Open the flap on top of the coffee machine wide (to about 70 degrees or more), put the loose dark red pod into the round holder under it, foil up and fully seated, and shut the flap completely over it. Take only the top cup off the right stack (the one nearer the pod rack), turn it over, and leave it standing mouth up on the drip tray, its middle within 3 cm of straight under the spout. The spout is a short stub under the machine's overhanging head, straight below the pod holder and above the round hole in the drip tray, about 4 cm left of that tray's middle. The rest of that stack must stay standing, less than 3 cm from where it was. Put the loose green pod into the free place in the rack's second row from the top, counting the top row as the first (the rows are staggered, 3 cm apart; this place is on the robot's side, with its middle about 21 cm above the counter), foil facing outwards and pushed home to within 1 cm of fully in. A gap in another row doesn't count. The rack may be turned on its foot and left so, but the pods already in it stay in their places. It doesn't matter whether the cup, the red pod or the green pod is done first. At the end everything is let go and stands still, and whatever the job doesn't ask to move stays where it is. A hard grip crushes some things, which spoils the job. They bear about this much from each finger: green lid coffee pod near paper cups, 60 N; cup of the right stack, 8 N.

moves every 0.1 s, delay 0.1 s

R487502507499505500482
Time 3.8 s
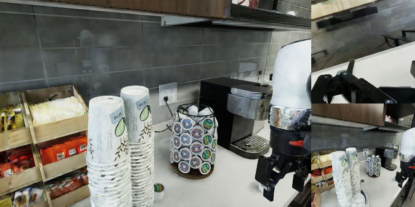C519 R577594337502599487405497469088e655502259

R474505514498510500482
R462507520497514500484
R454507525496516500494
R449507528495517500500
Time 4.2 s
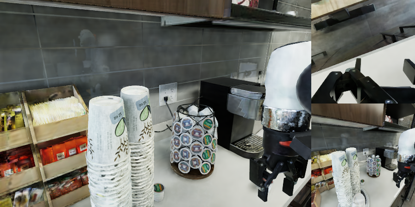C519 R572596339500599486403497476069e652500263

R449507529495517500500
R448507529495518500500
R448507529495518500500
R448506528495518500500
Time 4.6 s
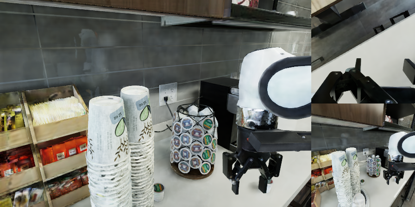C519 R559598346498598483400496492069e642497275

R448506528495518500500
R447506529495518500500
R448506528495518501500
R447506528495518501500
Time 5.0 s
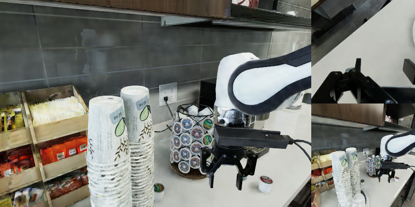C519 R547601352495598480400497508069e632496287

R447506528495518501500
R448505528495518501500
R447506528495518501500
R447506529495518501500
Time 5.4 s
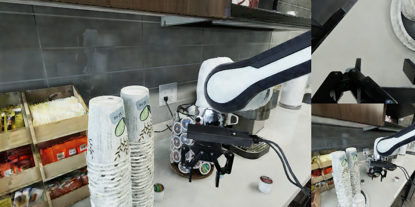C519 R534603359491597477403497525069e624497298

R447506528495518501500
R446506528496518501500
R446506528496518501500
R449505526496517500500
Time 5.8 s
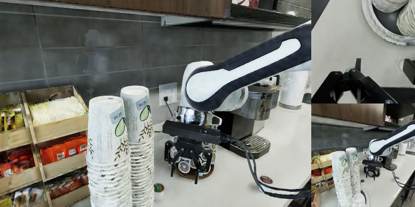C519 R521606366487596476409497540069e617501309

R460504521497513500500
R465503519498511500500
R470502518498510500500
R472501517499509500500
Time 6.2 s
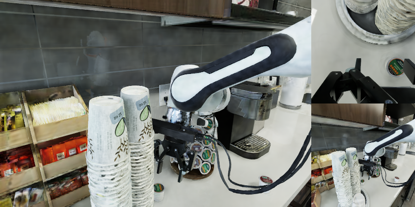C519 R511608370483595474414499551069e611505316

R475500515499508500500
R478500514499507499500
R481500512500506499500
R483500511500506499500
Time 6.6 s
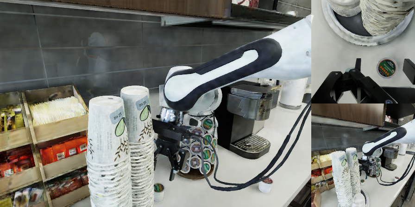C519 R505608373481594473418499557069e608508320

R485500511500505499500
R486500511500505499500
R487500511501505499500
R490499510501504499500
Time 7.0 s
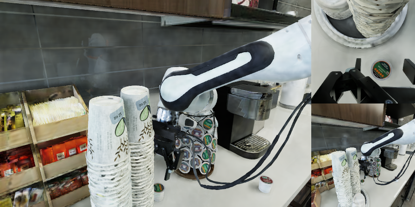C519 R502609374480594473420500560069e607510322

R492499508501503499500
R494498508
R495498507
R496498507
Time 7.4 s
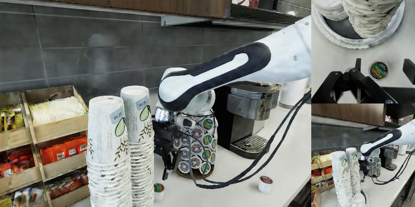C519 R501609375479594473421500561069e606511323

R496498506
R497498505
R498499503
R499500502
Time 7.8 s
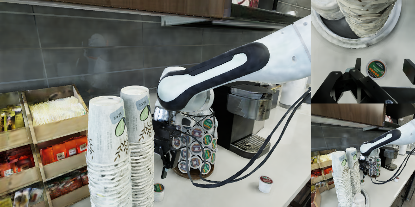C519 R500609376479594474422500562069e605511323

hold
hold
hold
R502499499
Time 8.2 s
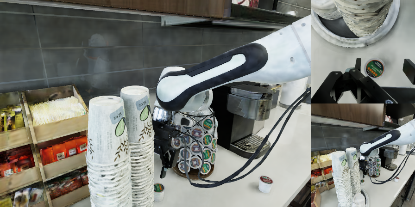C519 R499609377479595475422500563069e605512323

R501499499
R501499499
R501499499
hold
R503510502
R505520505
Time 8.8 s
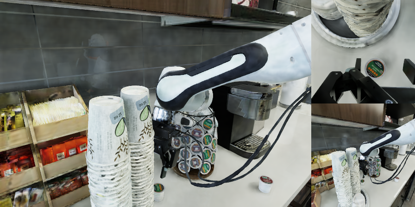C519 R500609377480595474422500563069e605512324

R507530507
R507535508
R505529507
R504526505
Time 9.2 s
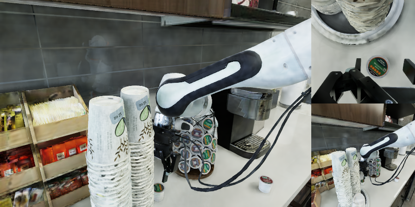C519 R501616378481594473423503563069e603514326

R503522504502498502500
R503520503502498502500
R503516503502498502500
R503515502502498503500
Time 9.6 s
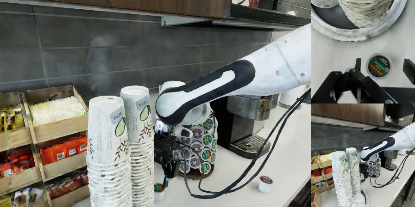C519 R502622379482594473423503563069e602516328

R502514502503498503500
R502514501503499503500
R502513500502499502500
R502513500502498502500
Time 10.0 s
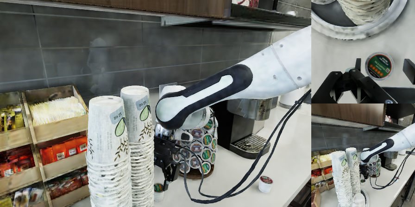C519 R502625380481595473423503563069e601517329

R502513500502498502500
R502510500502498502500
R502508500502498503500
R502505501502498503500
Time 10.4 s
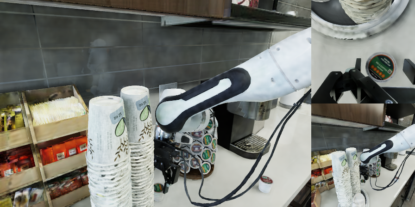C519 R502627379482594473423503563069e601517329

R502504501502499503500
R502503500502499502500
R502503500502499502500
R502503499
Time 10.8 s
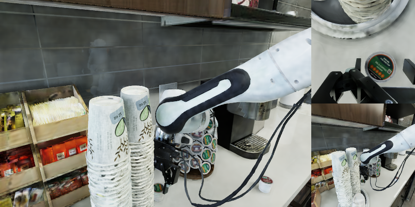C519 R502628380481595473422502563069e601517329

R502501499
R502499498
R502497498
R501496498
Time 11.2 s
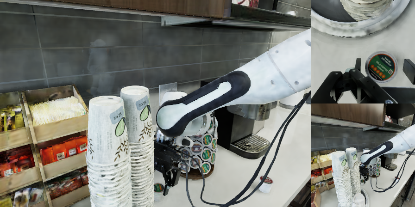C519 R502629380481595474422501562069e601517329

R501496499
R500497499
hold
hold
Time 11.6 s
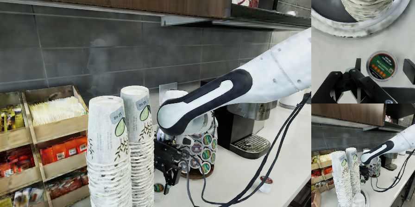C519 R502628380480595475422500562069e601517329

hold
hold
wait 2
R499501500500500500470
R499501500500500500470
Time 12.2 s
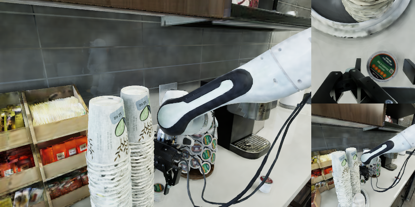C519 R502628380480595475422500563068e602516329

R499501500500500500473
R499501500500500500482
R499501500500500500492
R499501500500500500492
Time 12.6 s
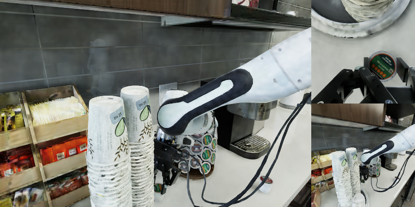C519 R502628380480595475422500563047e602516328

R499501500500500500492
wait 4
R518487494505500500490
R537473488510501499490
R550468484513501499490
R558466481514501498490
R562470481515500497490
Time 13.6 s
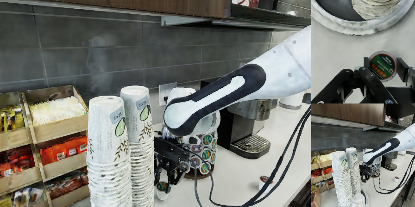C519 R508624378479596480423496563047e606511323

R552479485512500497490
R551481489514498498490
R551481493515496498490
R553479495517494498490
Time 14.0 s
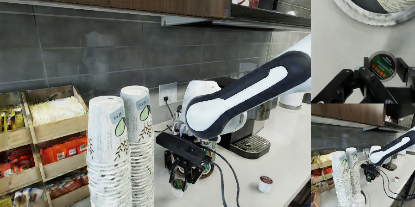C519 R521618373480598491422490562047e616502310

R553476499520490498490
R552473503522487498490
R548472507523483498490
R544473509523481498490
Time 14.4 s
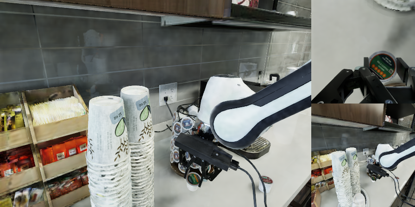C519 R533612373482598506416481551047e625497298

R539474512522480498490
R535476514521479498490
R531476516521479498490
R529477517521479498490
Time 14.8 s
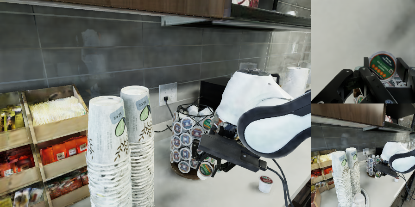C519 R542606377480595522408474528047e633496288

R527477517521478498490
R527478516521478498490
R526478516521478498490
R526478516520478498490
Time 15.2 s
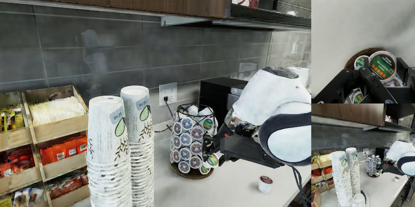C519 R549600383474590536404471503047e638495283

R525477515520478497490
R523477514520478498490
R521477513520477498490
R520477512520477498490
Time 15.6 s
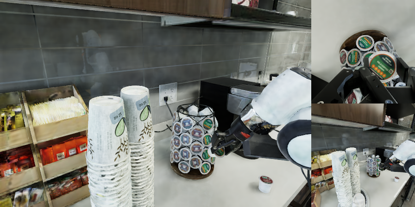C519 R556595389467582546406475477047e644496279

R520478512520477498490
R519478511520477498490
R518478511520477498490
R517478511520477498490
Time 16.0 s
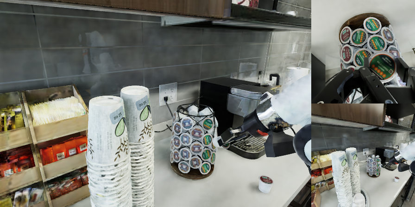C519 R562589394458573553413484453047e651497280

R517478511519477498490
R517477511519476498490
R510482505514483499490
R504487500509489501490
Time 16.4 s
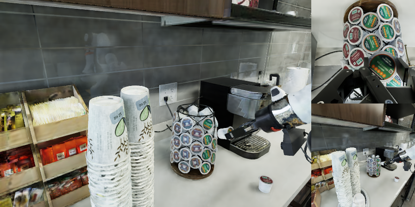C519 R568584399448565556425497434047e662499285

R498492496505494501490
R497495496503496501490
R497496498502497500490
R498495500502497500490
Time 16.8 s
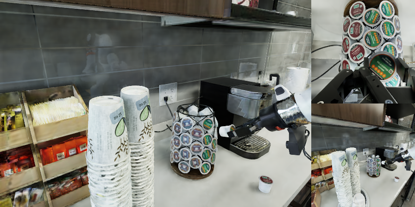C519 R569583398445562555429499430047e667501286

R499496500
R500496501
R500497501
hold
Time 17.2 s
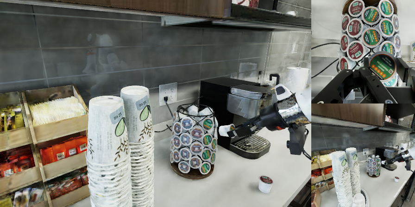C519 R569582398443561555430500428047e669501287

hold
hold
hold
R499502505500500500490
R498504509501499501490
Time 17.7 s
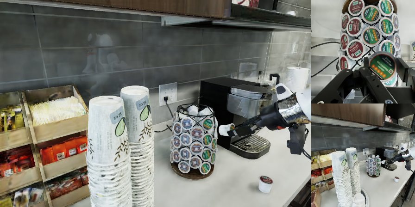C519 R569581398443561555431500428047e669501287

R497505512
R496505515502498501490
R491505519502499501490
R486506521503500501490
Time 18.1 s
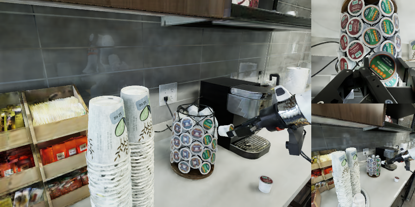C519 R568583400441559554432499427047e670502291

R483506522504500501490
R483507523504501501490
R487506519503501500490
R489504518
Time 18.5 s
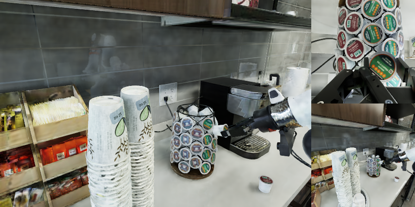C519 R564584403438556555433499426047e667501299

R490503517502502500490
R491502517
R491502517502502500490
R492503515502502501490
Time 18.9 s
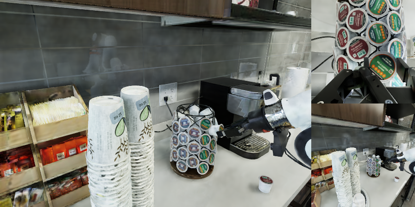C519 R561585406438555555433499426047e663501303

R493502514502502501490
R493502513
R494502512
R495502510
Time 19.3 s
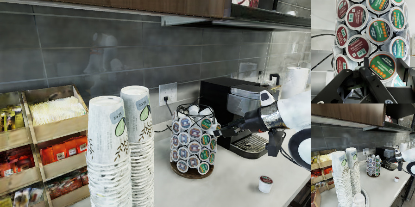C519 R559586408437553556433500426047e661501307

R497502508
R498502506
R499502505
R499502504
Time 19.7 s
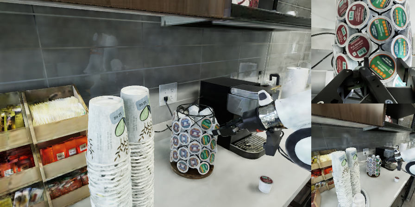C519 R559586410437553557433500425047e659501308

R499502504
R499502503
R499502502
hold
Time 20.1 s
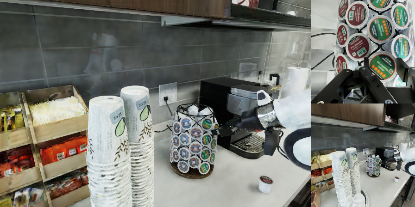C519 R558586411438553557432501426047e657500308

hold
hold
hold
hold
